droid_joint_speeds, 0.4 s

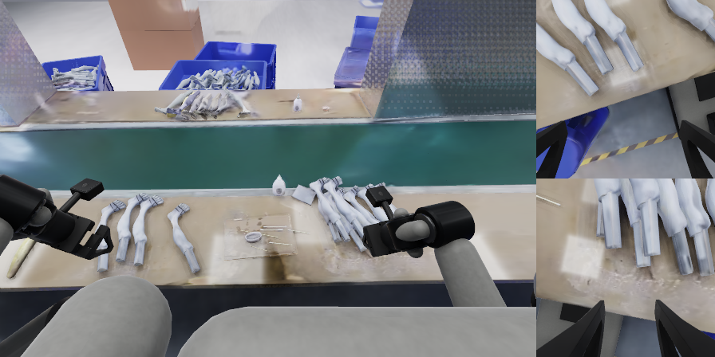R joints 24 26 0 -147 14 89 -2, 401 -192 128, 42 9 -91, 24 -97 1, 40. L joints 37 69 49 -130 24 74 -52, 365 450 179, 25 -7 -97, -30 -95 -1, 89. Torso joints 705. Base. Camera 64 61 693, 69 0 -72, 0 -100 0

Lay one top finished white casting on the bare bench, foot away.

[0.00, 0.00, 0.00, 0.00, 0.00, 0.00, 0.00, 0.56, 0.00, 0.00, 0.00, 0.00, 0.00, 0.00, 0.00, 0.01, 0.000, 0.050, 0.001, 0.005]
